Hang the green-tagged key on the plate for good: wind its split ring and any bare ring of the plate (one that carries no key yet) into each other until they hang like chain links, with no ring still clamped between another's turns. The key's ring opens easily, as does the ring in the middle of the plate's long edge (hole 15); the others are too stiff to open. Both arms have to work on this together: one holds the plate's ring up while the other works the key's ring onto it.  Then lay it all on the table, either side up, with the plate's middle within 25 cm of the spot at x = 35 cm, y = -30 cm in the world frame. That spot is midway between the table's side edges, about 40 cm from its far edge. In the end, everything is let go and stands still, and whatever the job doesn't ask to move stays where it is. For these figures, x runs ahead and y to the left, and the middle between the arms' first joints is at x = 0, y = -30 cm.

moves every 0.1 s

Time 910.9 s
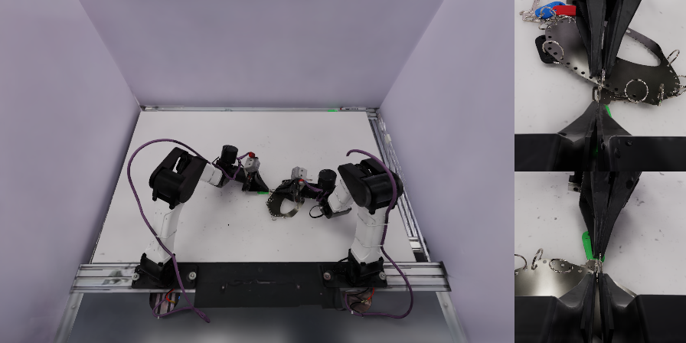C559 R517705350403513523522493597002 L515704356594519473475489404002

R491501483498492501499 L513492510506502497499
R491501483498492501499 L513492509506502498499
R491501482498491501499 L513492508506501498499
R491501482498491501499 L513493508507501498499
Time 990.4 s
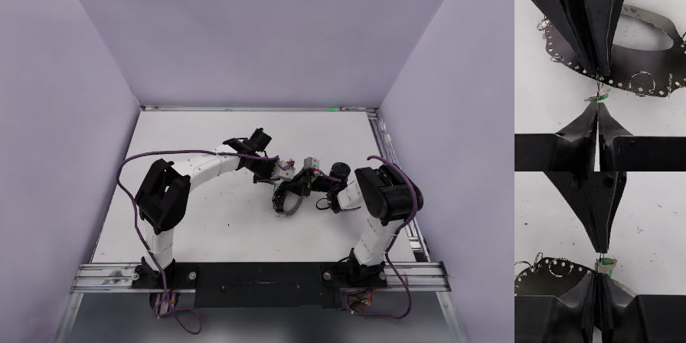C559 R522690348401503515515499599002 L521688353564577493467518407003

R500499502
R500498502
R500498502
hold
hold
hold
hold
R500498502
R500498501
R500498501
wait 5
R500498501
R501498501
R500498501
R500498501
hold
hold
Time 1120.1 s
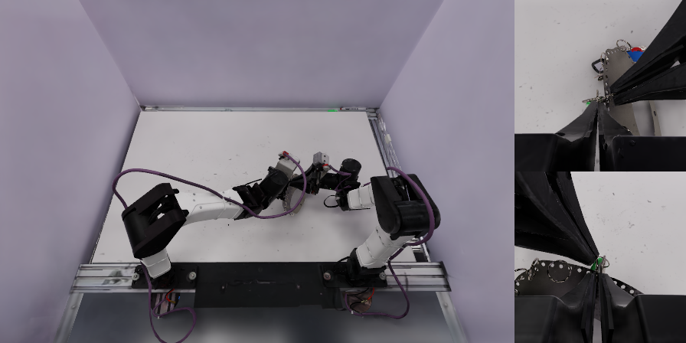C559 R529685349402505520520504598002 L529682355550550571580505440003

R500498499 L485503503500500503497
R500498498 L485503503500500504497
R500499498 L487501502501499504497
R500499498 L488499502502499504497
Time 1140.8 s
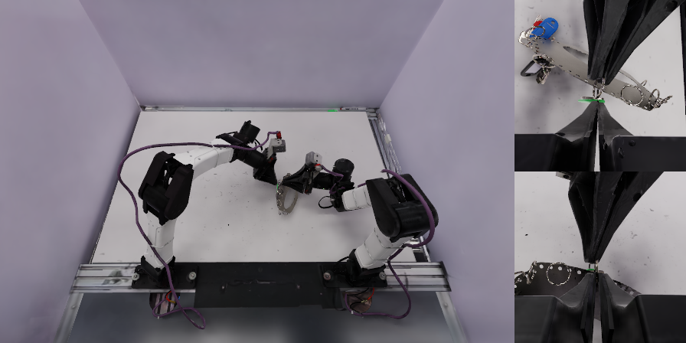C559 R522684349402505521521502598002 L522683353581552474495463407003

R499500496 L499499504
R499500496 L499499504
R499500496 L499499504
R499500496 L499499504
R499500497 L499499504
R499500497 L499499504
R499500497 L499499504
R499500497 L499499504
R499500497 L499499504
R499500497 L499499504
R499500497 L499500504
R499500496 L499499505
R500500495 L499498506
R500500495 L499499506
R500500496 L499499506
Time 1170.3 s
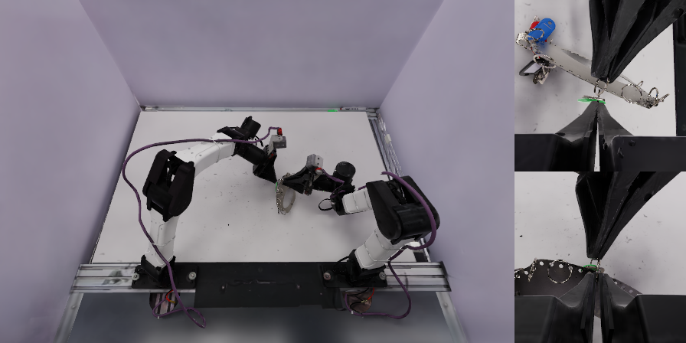C559 R522682348403503523523495597002 L522681354580553470495457410003

R494511490492496499499 L510491510507499497497
R494511489492496499499 L510492510507499497497
R494510490492496499499 L510492510507499497497
R494510490492496499499 L510492509507499497497
R494510490492496500499 L510491510507499497497
R495508490492496500499 L510493509507499497497
R495508490492496499499 L509494509507499497497
R495508489492496499499 L509494509507499497497
R495508489492496499499 L509494509507499497497
R495508490493496500499 L509494509507499497497
R495507490493496500499 L509494509507499497497
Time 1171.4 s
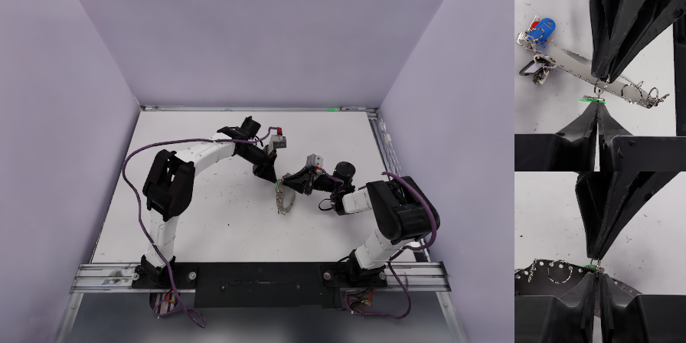C559 R522682348403503523523496597002 L522681354580553470495457410003

R495508490493496500499 L509494509507499497497
R495508489492496499499 L509494509507499497497
R495508490492496499499 L509494509507499497497
R495508490492496500499 L509494509507499497497
R495508490493496500499 L509494509507499497497
R495508490493496500499 L509494509507499497497
R495508490492496500499 L509494509507499497497
R495508490492496500499 L509494509507499497497
R495508490492496500499 L509494509507499497497
R495507490492496500499 L509496509507499497497
R495506489492496500499 L508497509507499497497
R495506489492496500499 L508497509507499497497
R495506490492496499499 L508497509507499497497
R495506490492496499499 L508497509507499497497
R495506490493496500499 L508497509507499497497
R495505490494496500499 L508497509507499497497
R495506490494496500499 L508497510507499497497
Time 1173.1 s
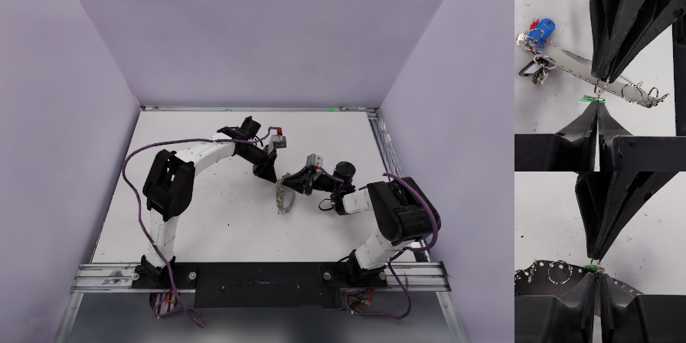C559 R522682348403504523523497597002 L522681354580553470494457410003

R495507490493496500499 L508497510507499497497
R495506490493496500499 L508497510507499497497
R495507490493496500499 L508497510507499497497
R495507490493496500499 L508497510507499497497
R495507490493496500499 L508497510507499497497
R495507490493496500499 L508497510507499497497
R495506490493496500499 L508497510507499497497
R495505490493496500499 L508499510507499497497
R495504490493496500499 L507500509507499497497
R495504490493496500499 L507500510507499497497
R495504490493496500499 L507500509507499497497
R495504490493496500499 L507500509507499497497
R495504490493496500499 L507500509507499497497
R495504490493496500499 L507500510507499497497
R495504490493496500499 L507500510507499497497
R495504490493496500499 L507500510507499497497
R495504490493496500499 L507500510507499497497
R495504490494496500499 L507500510507499497497
R495504490494496500499 L507500510507499497497
R495504490494495500499 L507500510507499497497
R495504490494495500499 L507500510508499497497
R495504490494496500499 L507500510507499497497
R495503490494496500499 L507502510507499497497
R496502490494495500499 L506503509507499497497
R496502490494495500499 L506503509507499497497
R496502490494495500499 L506503510508499497497
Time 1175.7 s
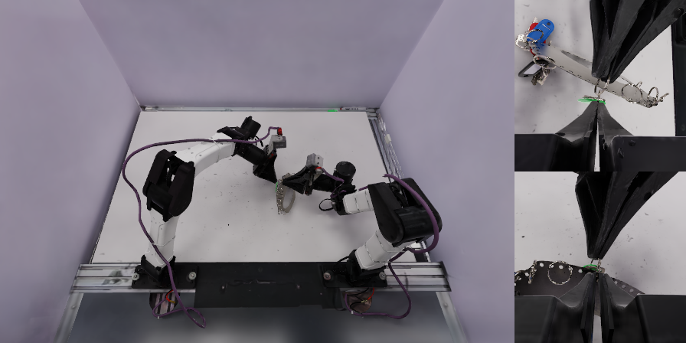C559 R522682348403504523523497597002 L522681354580552470494457410003

R495502491494496500499 L506503510508499497497
R495502491494495500499 L506503510508498498497
R495502491495495500499 L506503510508498498497
R495502491495495500499 L506503510508498498497
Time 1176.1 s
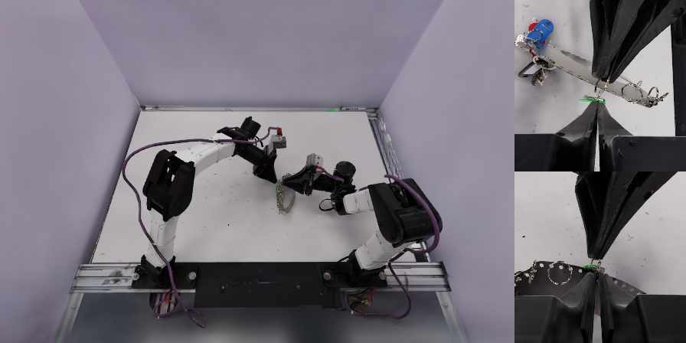C559 R523682348403505524523498597002 L522681354580552470494457410003

R495502491495495500499 L506502510508498498497
R495502491495495500499 L506502510508498498497
R495502491495495500499 L506502510508498498497
R495502491495495500499 L506502510508498498497
R495501491495495500499 L506502511508498498497
R495501491496495500499 L506502511508498498497
R495501491496495500499 L506502510508498498497
R495502491496495500499 L506502511508498498497
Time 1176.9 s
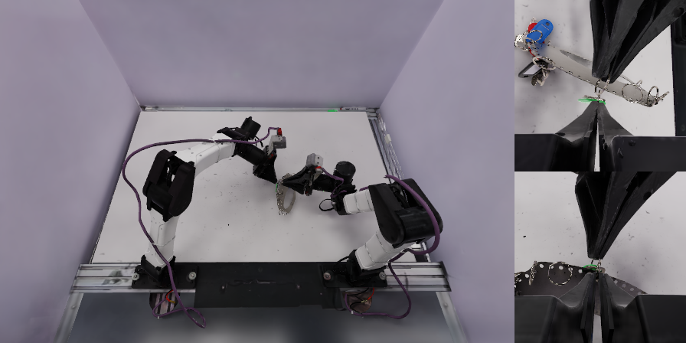C559 R523682348403505524524499597002 L522681353580552470494457410003

R495502491496495500499 L506502511508498498497
R496502493496495500499 L505502509508498498497
R496501494496495500499 L504502508508498498497
R496501494496495500499 L504502508508498498497
R496501494497495501499 L504501508508498498497
R496500495497495501499 L504500509508498499497
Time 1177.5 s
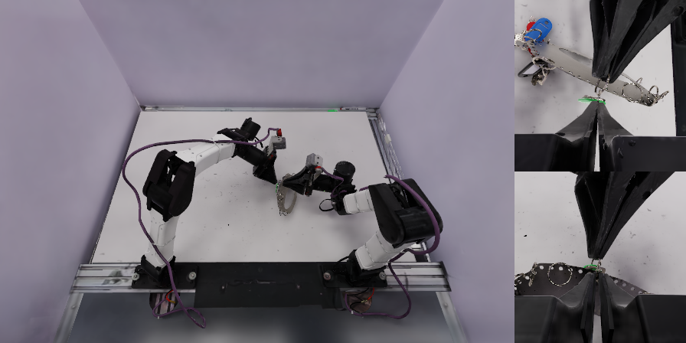C559 R523683347403506524524500597002 L522682353580551469493457410003

R496499495498495501499 L504499509508498499497
R496499495498495501499 L504499509508498499497
R496499495498495501499 L504500509508498499497
R496499495498495501499 L504499509508498499497
R496499495498495501499 L504500509508498499497
R496499495498495501499 L504499509508498499497
R496499495498495501499 L504499509508498499497
R496499495498495501499 L504499509508498499497
R496499495498495501499 L504499509508498499497
R496499495498495501499 L504499509508498499497
R497499496498495501499 L503499507508498499497
R497499498498495501499 L502500506508498499497
R497499498498495501499 L502499506508498499497
R497499498498495501499 L502499506508498499497
R497498498498495501499 L502499506508498499497
R497498498498495501499 L502499506508498499497
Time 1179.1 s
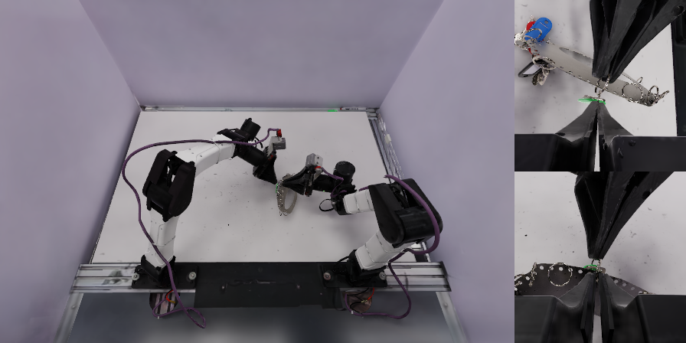C559 R523683347403506523524501597002 L522682353580551469493457410003

R497498498498495501499 L502498506508498499497
R497498498499495501499 L502498506508498499497
R497498498499495501499 L502498506507498499497
R497498498499495501499 L502498506507498499497
R497498498499495501499 L502498506507498499497
R497498498499495501499 L502498506507498499497
R497498498499495501499 L502498506507498499497
R497498498499495501499 L502498506507498499497
R497498498499495501499 L502498506507498499497
R498498499499495501499 L501498504507498499497
R498498501499495501499 L500498503507498499497
R498498500499495501499 L500498503507498499497
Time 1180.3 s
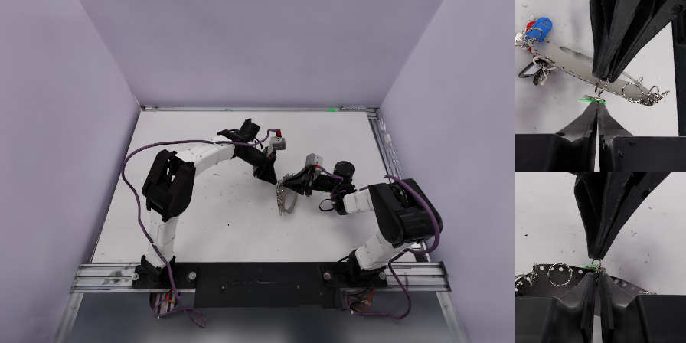C559 R523683347403506523524502597002 L522682353581551470493458410003

R498497501499495501499 L500497503507498500497
R498497500499495501499 L500497503506498500497
R498497500500495501499 L500497502506498500497
R498497500500495501499 L500497502506498500497
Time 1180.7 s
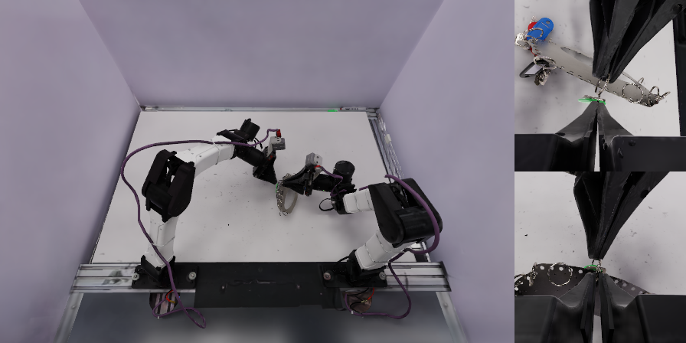C559 R523683348403506523524502597002 L522682353581551470493459409003

R498497499500495501499 L500497502506498500497
R498497499500495501499 L500497502506498500497
R498497499500495501499 L500497502506498500497
R498497499500495501499 L500497502506498500497
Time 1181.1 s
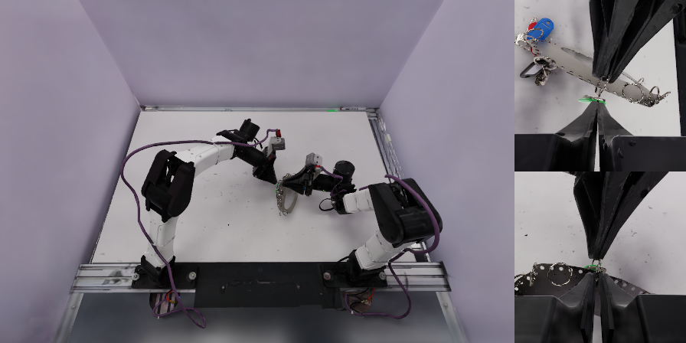C559 R523683348403506523524502597002 L522682353581550471493459409003

R498497499500495501499 L500497502505498501497
R498497499500495501499 L500497502505498501497
R498497499500495501499 L500497502505498501497
R498497499500495501499 L500497502505498501497
R498497499500495501499 L500497502505498501497
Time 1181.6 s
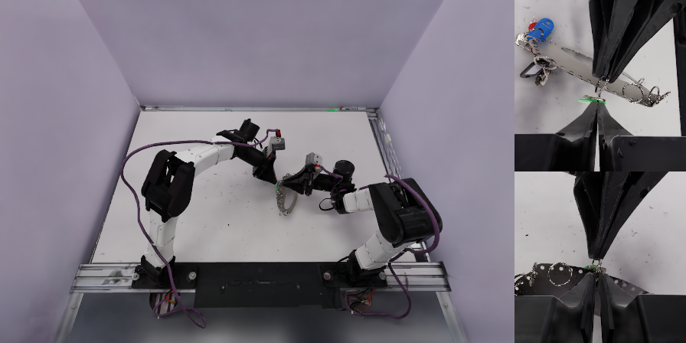C559 R523683348403506523523503597002 L522682353581550471493459409003

R499497499500496501499 L500497502505498501497
R499497499501496501499 L500497502505498501497
R498497499501496501499 L500497502505498501497
R498497499501496501499 L500497502505498501497
R498499499501496501499 L500496502505498501497
R499501499501496501499 L500495502505498501497
R499501499501496501499 L500495502505498501497
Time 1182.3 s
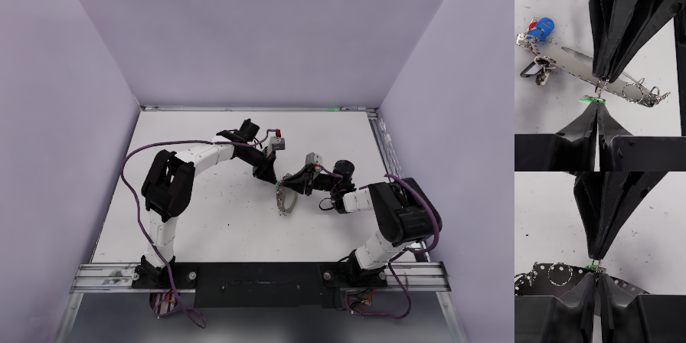C559 R523683348403506522523503597002 L522682354581551471493459409003

R499501499501496501499 L500495502505498500497
R499500499500496501499 L501494501505498500497
R499500498500496501499 L501494501505498500497
R499500498500497501499 L501494501505498500497
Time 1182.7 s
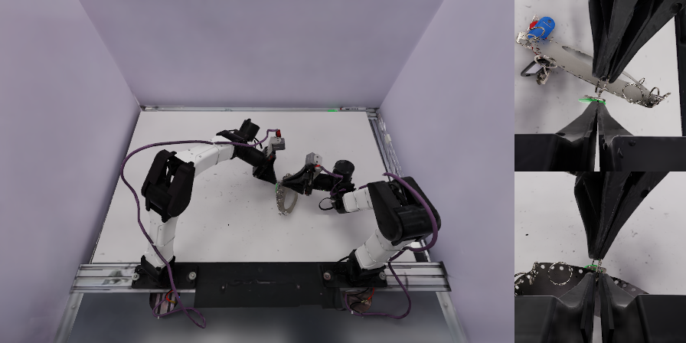C559 R523684348403506522522502597002 L522683354581551471493459409003

R499500498500497501499 L501494501505498500497
R499500498500497501499 L501494501505498500497
R499500498500497501499 L501494501505498500497
R499500498500497501499 L501494501505498500497
R499500498500497501499 L501494501505498500497
R499500498500497501499 L501494501505498500497
R499500498500497501499 L501494501505499500497
R499500498500497501499 L501494501505499500497
R499500498499497501499 L501494501505499500497
R499500498499497501499 L501494501505499500497
R499500498499497501499 L501494501505499500497
R499500498499497501499 L501494501505499500497
R499500498499497501499 L501494501505499500497
R499500498499497501499 L501494501505499500497
R499500498500497501499 L501494501505499500497
R499500498499497501499 L501494501505499500497
R499500498499497501499 L501494501505499500497
R499500498499497501499 L501494501505499500497
R499500498499497501499 L501494501505499500497
R498499498499497501499 L502495501505499500497
R498499498499497501499 L502495501505499500497
R498499498499497501499 L502494501505499500497
R498499498499497501499 L502495501505499500497
R498499498499497501499 L502495500505499500497
R498499498499497501499 L502495501505499500497
R498499498499497501499 L502495501505499500497
R498499498 L502495500505499500497
R498499498 L502495500505499500497
R498499498 L502494501505499500497
R498499498 L502495500505499500497
R498499498 L502494500505499500497
R498499498 L502494500505499500497
R498499498 L502495500505499500497
R498499498 L503495500505499500497
R498499499 L503495500505499500497
R498499498 L503495500505499500497
R498499498 L503495500505499500497
R498498498 L503495500505499499497
R498498498 L503495500505499499497
R498498498 L503495500505499499497
R498499498 L503495500505499499497
R498499498 L503495500505499499497
R498499498 L503495500505499499497
R498498498 L503495500505499499497
R498498498 L503495500505499499497
R498499498 L503495500505499499497
R498499498 L503495500505499499497
R498498498 L503495500505499499497
R497498498 L504495500505499499497
R497498498 L505496500505499499497
R497498499 L505496500505499499497
R497498499 L505496500505499499497
R497498498 L504496500505499499497
R497498499 L504496500505499499497
R497498499 L504496500505499499497
R497498499 L505496500505499499497
R497498499 L505496500505499499497
R497498498 L505496500505499499497
R497498499 L504496500505499499497
R497498498 L504496500505499499497
R497498498 L504496500505499499497
R497498498 L505496500505499499497
R497498499 L504496500505499499497
R497498499 L505496500505499499497
R496498499 L506497500505499499497
R496498499 L506496500505499499497
R496498499 L506496500505499499497
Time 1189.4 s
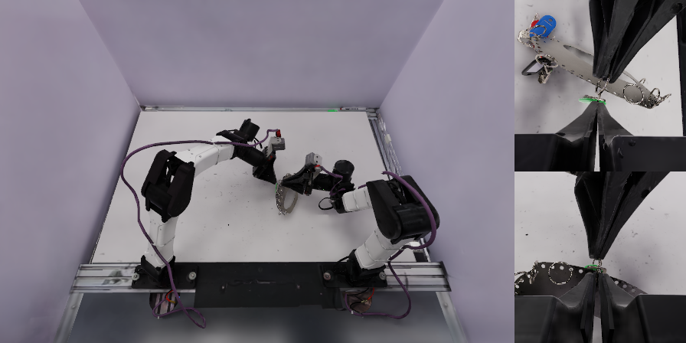C559 R522684348403506522522502598002 L522683354581552472494460409003

R496498499 L506496500505499499497
R496498499 L506496499504499499497
R496498499 L506496499504499499497
R496498498 L506496499504499499497
R497498499 L506496499505499499497
R496498499 L506496499505499499497
R496498498 L506496499505499499497
R496498498 L506496499505499499497
R497498499 L506496499505499499497
R496498498 L506496499505499499497
R496498498 L506496499505499499497
R496499498 L506495499505499499497
R496501498 L506494500505499499497
R496501498 L506494500505499499497
R496500498 L506494499505499499497
R497500498 L506494499504499499497
